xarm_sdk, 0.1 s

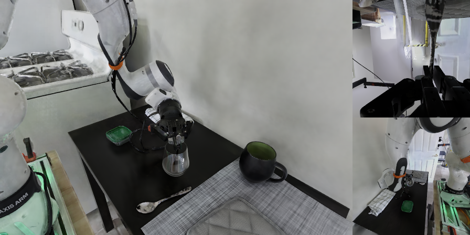R 390 -112 138, -50 -85 -18, 86 -51 5, 8. Camera 107 -437 495, 55 65 -52, 77 -64 1
arm.set_servo_cartesian([389.9, -112.1, 138.0, 165.1, 79.2, 44.4])
arm.set_gripper_position(80)

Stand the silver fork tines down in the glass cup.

arm.set_servo_cartesian([394.8, -109.2, 130.1, 170.8, 78.3, 50.2])
arm.set_gripper_position(0)
